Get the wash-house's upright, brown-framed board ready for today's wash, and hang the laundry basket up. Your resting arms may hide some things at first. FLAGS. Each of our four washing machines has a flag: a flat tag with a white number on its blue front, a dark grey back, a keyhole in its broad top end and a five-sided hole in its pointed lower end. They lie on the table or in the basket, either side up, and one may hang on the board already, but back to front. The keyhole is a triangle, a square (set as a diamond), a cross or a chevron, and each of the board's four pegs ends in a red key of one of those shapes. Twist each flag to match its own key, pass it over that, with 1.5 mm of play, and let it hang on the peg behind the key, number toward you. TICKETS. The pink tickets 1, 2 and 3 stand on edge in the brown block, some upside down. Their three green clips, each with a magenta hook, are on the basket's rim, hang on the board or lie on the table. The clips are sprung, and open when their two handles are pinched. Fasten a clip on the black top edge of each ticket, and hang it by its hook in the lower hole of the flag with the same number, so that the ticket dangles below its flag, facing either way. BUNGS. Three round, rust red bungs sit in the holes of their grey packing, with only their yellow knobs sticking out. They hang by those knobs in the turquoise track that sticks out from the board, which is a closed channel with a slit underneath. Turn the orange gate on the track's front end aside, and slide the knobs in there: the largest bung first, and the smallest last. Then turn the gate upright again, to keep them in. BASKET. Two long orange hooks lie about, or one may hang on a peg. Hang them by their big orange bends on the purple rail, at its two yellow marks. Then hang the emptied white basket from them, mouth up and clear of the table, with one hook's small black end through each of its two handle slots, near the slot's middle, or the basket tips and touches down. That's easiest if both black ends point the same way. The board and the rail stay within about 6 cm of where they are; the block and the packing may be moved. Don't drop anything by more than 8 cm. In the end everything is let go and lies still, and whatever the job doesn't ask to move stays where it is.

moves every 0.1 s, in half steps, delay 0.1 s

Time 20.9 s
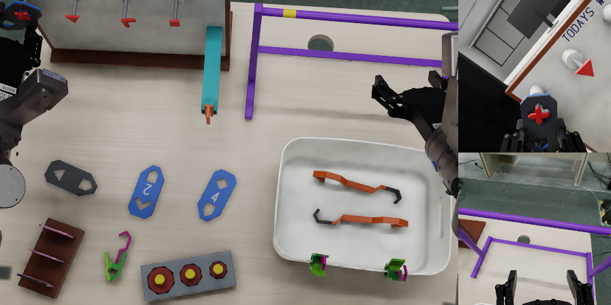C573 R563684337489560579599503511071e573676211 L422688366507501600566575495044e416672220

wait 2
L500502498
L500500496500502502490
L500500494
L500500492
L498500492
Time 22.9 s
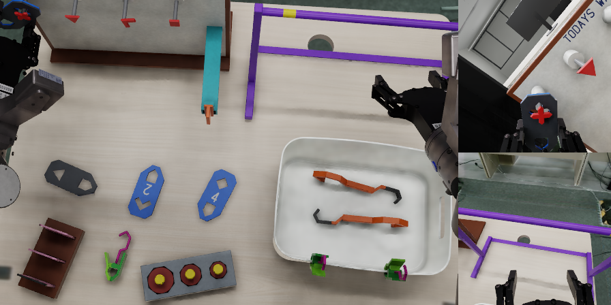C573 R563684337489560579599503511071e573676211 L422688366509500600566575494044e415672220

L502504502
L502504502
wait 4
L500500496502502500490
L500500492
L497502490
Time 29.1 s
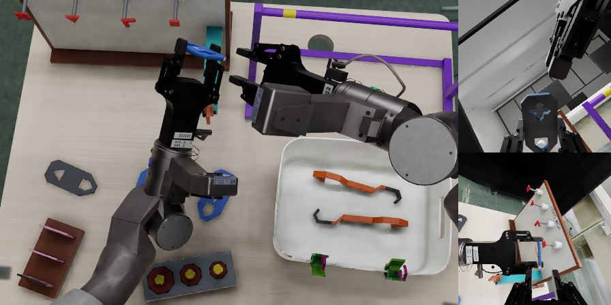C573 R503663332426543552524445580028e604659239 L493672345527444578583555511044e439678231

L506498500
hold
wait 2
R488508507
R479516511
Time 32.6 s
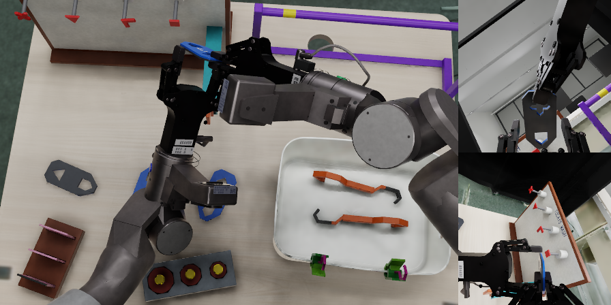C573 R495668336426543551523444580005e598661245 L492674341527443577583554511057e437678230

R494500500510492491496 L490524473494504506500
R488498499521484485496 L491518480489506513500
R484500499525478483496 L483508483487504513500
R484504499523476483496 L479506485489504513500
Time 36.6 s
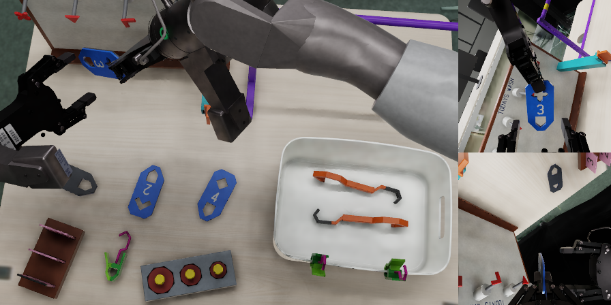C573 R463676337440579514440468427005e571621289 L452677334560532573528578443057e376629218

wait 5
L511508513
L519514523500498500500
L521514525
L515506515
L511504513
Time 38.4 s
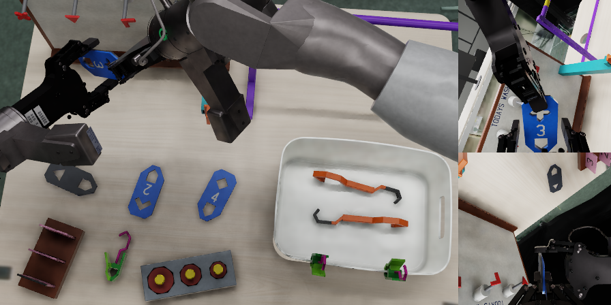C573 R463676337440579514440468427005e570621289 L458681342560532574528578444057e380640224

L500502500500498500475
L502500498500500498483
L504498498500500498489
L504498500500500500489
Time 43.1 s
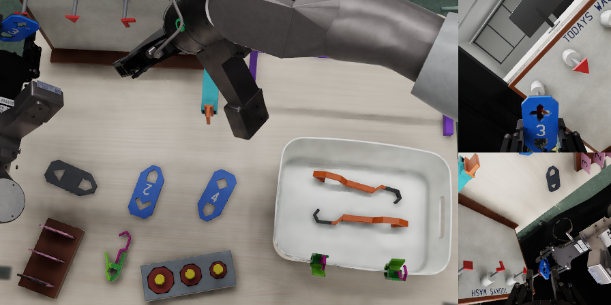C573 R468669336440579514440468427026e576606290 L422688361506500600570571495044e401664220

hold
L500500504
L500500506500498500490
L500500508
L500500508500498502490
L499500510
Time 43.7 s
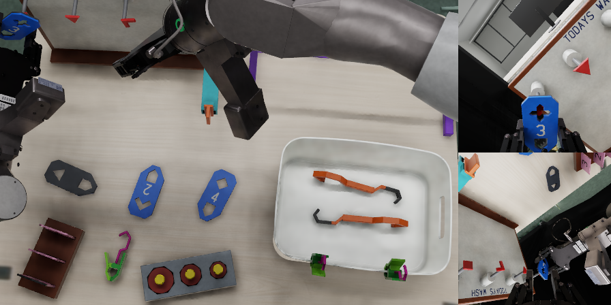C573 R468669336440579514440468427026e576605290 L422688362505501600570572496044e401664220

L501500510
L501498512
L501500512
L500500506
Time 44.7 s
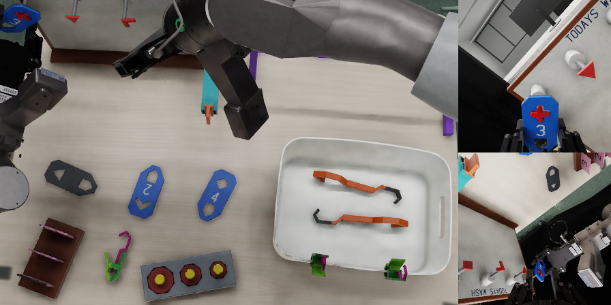C573 R468669336440579514440468427026e576605290 L422688365505501600569572496044e403665223

L506502506498500468490
L506500502498498464490
L504500500498498466490
L506498500500500466490
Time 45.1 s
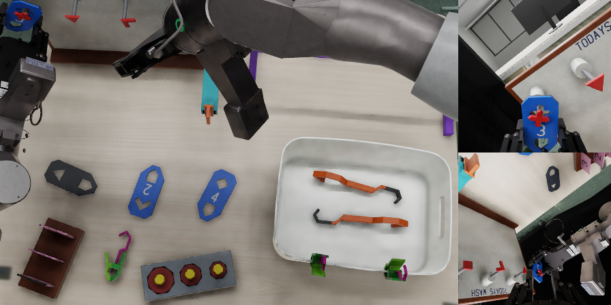C573 R468669336440579514440468427026e576605290 L424689366505502600583556495044e406667223

L504500502500500464490
L506500502500500464490
L506502502498498466490
L506502500498498466490
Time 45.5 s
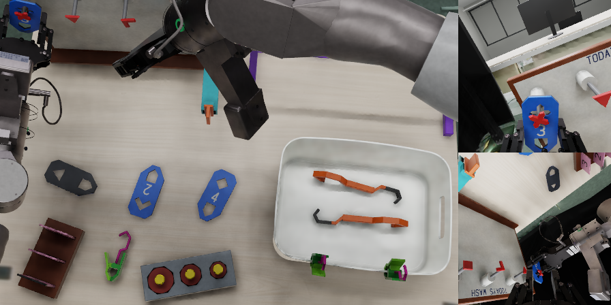C573 R468669336440579514440468427026e576605290 L425689366505501600594532495044e410670222

L506500500498500464490
L504500500500500464490
L502498502500498464490
L500504504499498480490
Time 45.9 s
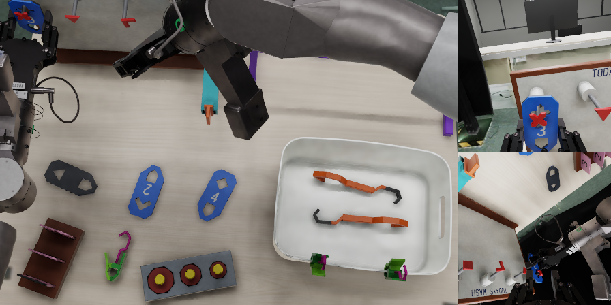C573 R468669336440579514440468427026e576605290 L427690367506501600600506494044e413671222

L498506508
L498504508
L501506510
L501506510
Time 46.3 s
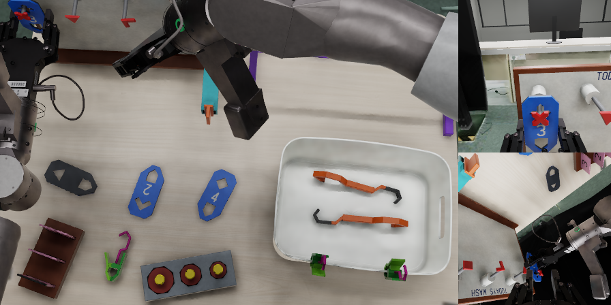C573 R468669336440579514440468427026e576605290 L427691368505501600600501495044e415672223

L500506508
L500502504500500500514
L500500502500500500511
L500500502500500500508
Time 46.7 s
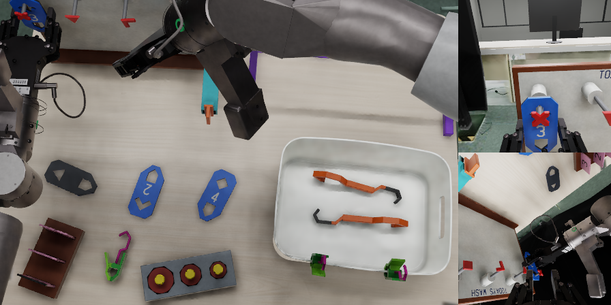C573 R468669336440579514440468427026e576605290 L427692369505501600600501495050e416673224

hold
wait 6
L499500482
L498498464
L493500454
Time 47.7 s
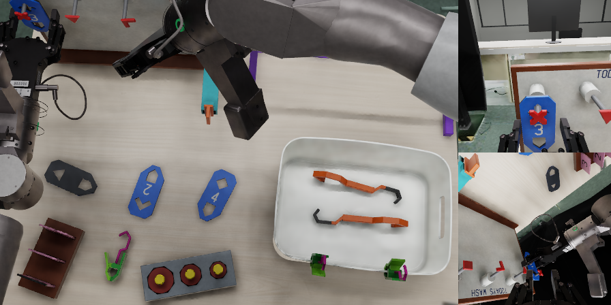C573 R468669336440579514440468427026e576605290 L428692367505501600600501495054e415672222

L493498454
L494500462495510510500
L496502470487522521500
L492504474486524527500
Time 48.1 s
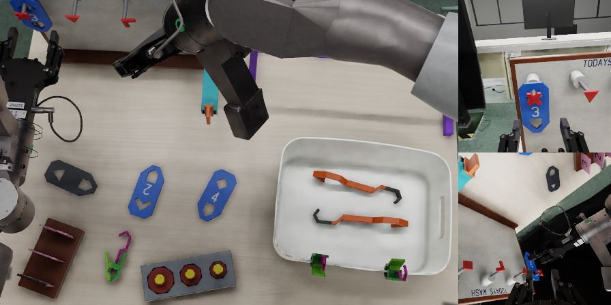C573 R468669336440579514440468427026e576605290 L428693359511505599599505489054e411669215

L494504472486524527500
L496510470484524527500
L496510470486524527500
L498514468486526527500
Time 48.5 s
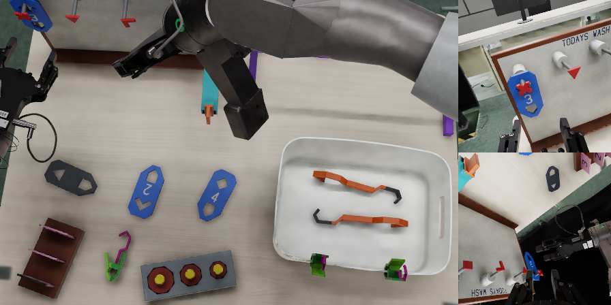C573 R468669336440579514440468427026e576605290 L428695353526520595593521470054e399660213

L496518466484526527500
L496520466484524527500
L498520466486524527500e464458502
L500522466486526527500e468460506
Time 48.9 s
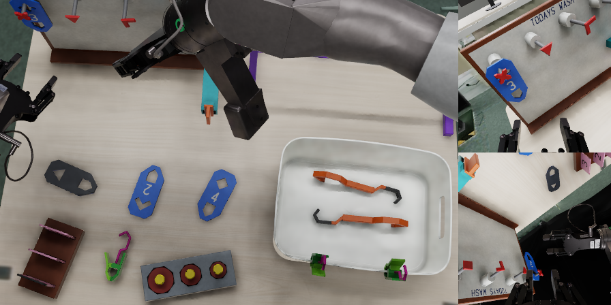C573 R468669336440579514440468427026e576605290 L428699346537537585580533451054e389651213

L498524468485526525500
L498524468485524525500
L498528466486524527500
L502530464484526527500
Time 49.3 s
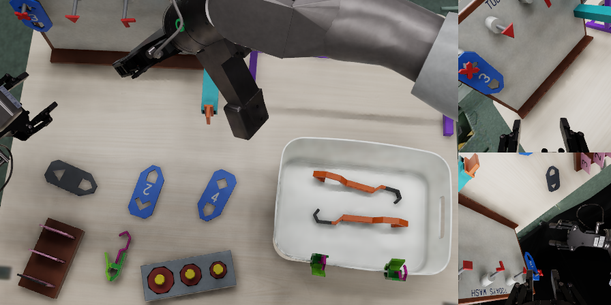C573 R468669336440579514440468427026e576605290 L428705339544553573563540433054e383643215

L502532464484526527500
L502528468485526525500
L504530470485526525500
L502530472486526527500
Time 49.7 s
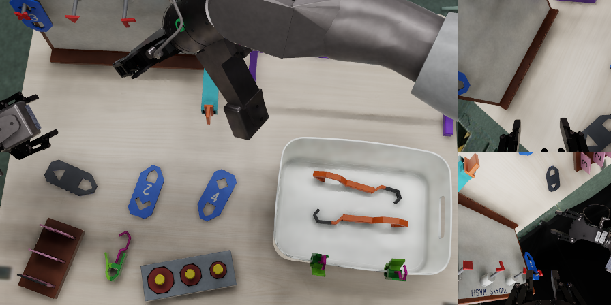C573 R468669336440579514440468427026e576605290 L428712332544569557541541419054e378635220

L502530472483526525500
L502528474483526525500
L499528476485524525500
L501526480487524525500
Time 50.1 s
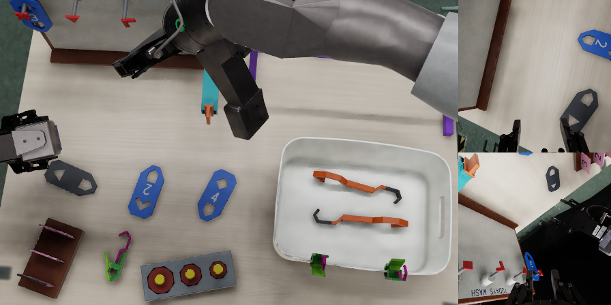C573 R468669336440579514440468427026e576605290 L429719325539583540517536408054e377633227

L503526480485524525500
L505524484485524523500
L505524486485526523500
L503522490485526523500
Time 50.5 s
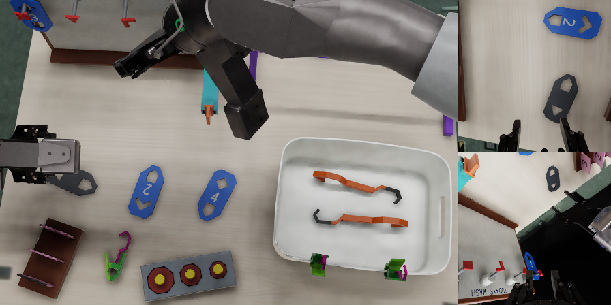C573 R468669336440579514440468427026e576605290 L428726320528593523494526404054e378636233

L506518494489522521500
L506510498493514512500
L506510496493512512500
L502512498493514514500
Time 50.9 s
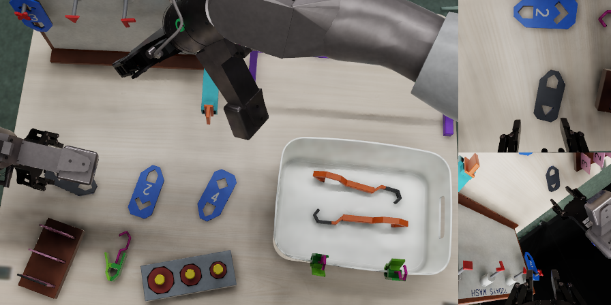C573 R468669336440579514440468427026e576605290 L428729317517598512477515404054e381640239

L506512498491516513500
L504506500494510508500e504496528
L504506500495512510500e506494534
L496510498491518519500
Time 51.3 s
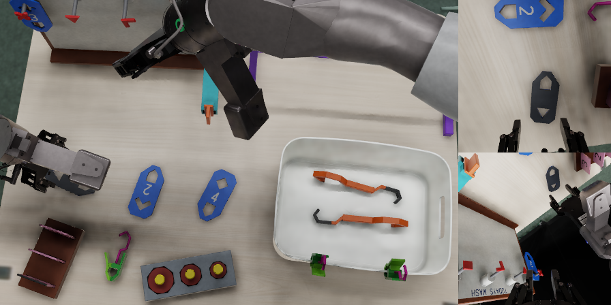C573 R468669336440579514440468427026e576605290 L428732316509599505468508406054e384642244

L502510500489516517500
L506504504494508506500
L502500504e499490512
Le494488506
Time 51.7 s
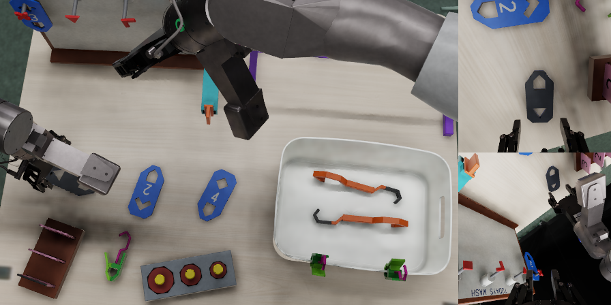C573 R468669336440579514440468427026e576605290 L428733316501600499460499409054e386644249

L496498502
hold
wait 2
L500516500
L498530498
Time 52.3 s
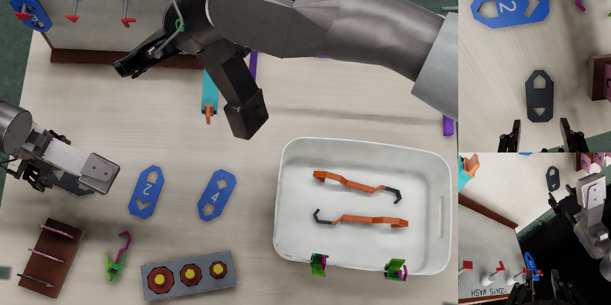C573 R468669336440579514440468427026e576605290 L428734317500600500459500409054e386642250

L500532494
L500526494e501494514
L502522498e499490516
L494516500
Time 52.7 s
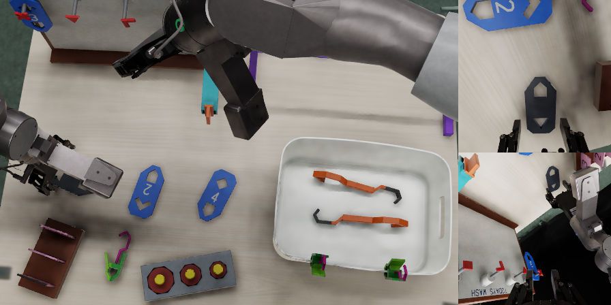C573 R468669336440579514440468427026e576605290 L429739316501600499459500409054e386643251

L498514500
L502514500
L502514498
L500516498e501492512
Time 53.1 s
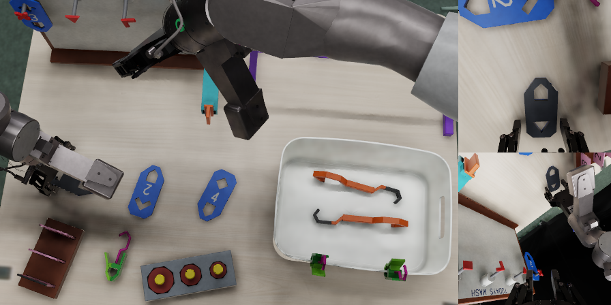C573 R468669336440579514440468427026e576605290 L428742316500600500460500409054e387643252

L500512496e499488514
L494502500498500502478
L494502498498500502478
L498502500500500500486
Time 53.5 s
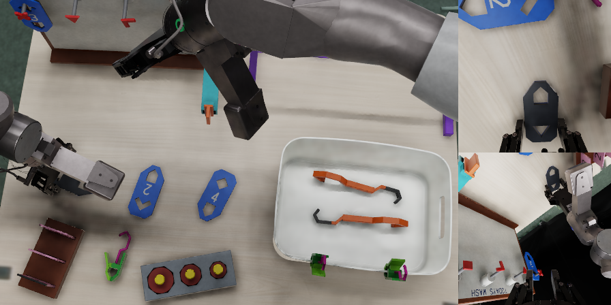C573 R468669336440579514440468427026e576605290 L428743316501600499460499409045e387642254

L500502498500500500489
L500502498500500500489
L500502498500500500489
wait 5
L500482498
L500462498
R508512494490510507500 L506442506491492490490
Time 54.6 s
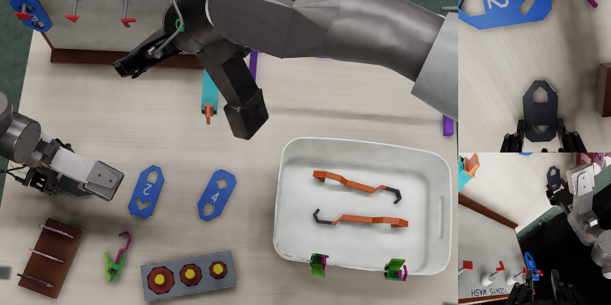C573 R468669336440579514440468427026e577606289 L428741315500600498460499409043e386641253

R513524485479522513500 L515430511485482479490
R523536483473526516500 L517428519489478477490
R525536481473524516500 L521430519491478479490e486466509
R527538480475524515500 L531434516493478478490e487466511
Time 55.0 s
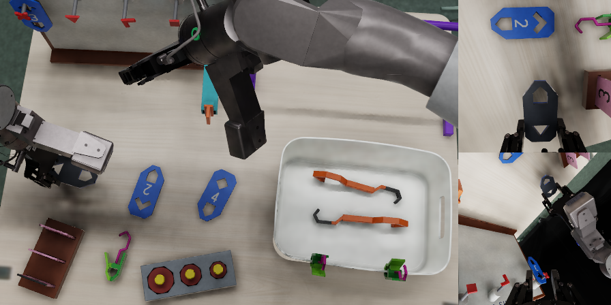C573 R470673333435575512435452441026e582611288 L432729315516598489470494405043e384637254

R527538480475526515500 L529436518495480480490
R525538479473526516500 L539440516495480478490
R525536481473524516500 L543440518497478478490
R521536483473524516500 L545444517495478478490
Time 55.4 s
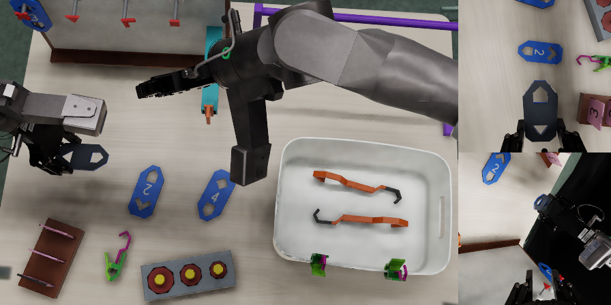C573 R474680329428569511433436464026e590619284 L440717318533594487485492402043e383633255

R519534485475526515500 L547448517495478478490e494482506
R511522489484516509500 L529468512497486486490e494478508
R508518492486512509500 L521476511496488492490
R504514496485514511500 L529474510493486488490
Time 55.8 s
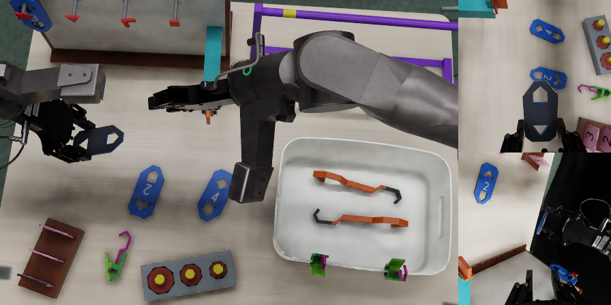C573 R477685326424564512435426483026e594625280 L448708320546588489497489401043e382630255

R508520494484514509500 L533472514495486486490
R504512496490510507500 L521480511498490492490
R500508498490508505500 L518488507498490494490e498490506
R498506500490510505500 L522488507496490494490e498488508
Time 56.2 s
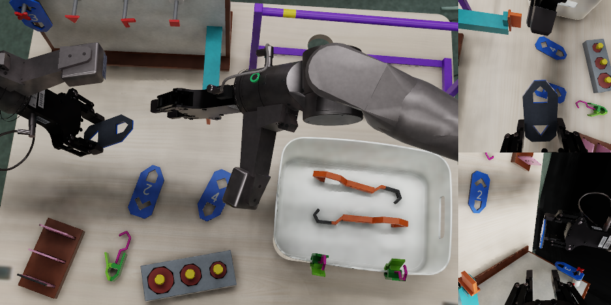C573 R477687325421560512439421495026e596628277 L453704322553584490505485401043e382631256

R500508502492510504500 L514490505496492498490
R500508498494506504500 L514490507498492498490
R500506500494506504500 L516492505498492496490
R500506500494506504500 L516490505498494496490
